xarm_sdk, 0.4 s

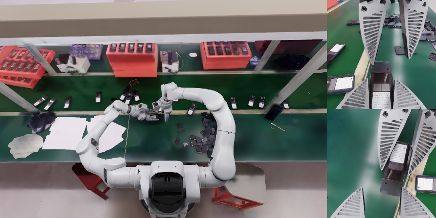R 501 20 94, -3 9 -100, 95 32 0, 72. L 514 82 68, 10 -76 -64, -99 -12 0, 48. Camera -114 -4 1269, 50 2 -86, 0 -100 -3
right.set_servo_cartesian([501.1, 19.6, 94.4, -179.7, -5.5, 108.5])
right.set_gripper_position(508)
left.set_servo_cartesian([513.7, 82.5, 68.0, -179.6, -50.4, -83.3])
left.set_gripper_position(340)

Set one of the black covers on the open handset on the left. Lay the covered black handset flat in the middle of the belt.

right.set_servo_cartesian([489.2, -2.1, 98.7, -180.2, -6.3, 121.2])
right.set_gripper_position(511)
left.set_servo_cartesian([563.5, 70.0, 65.9, -179.9, -50.3, -72.2])
left.set_gripper_position(241)
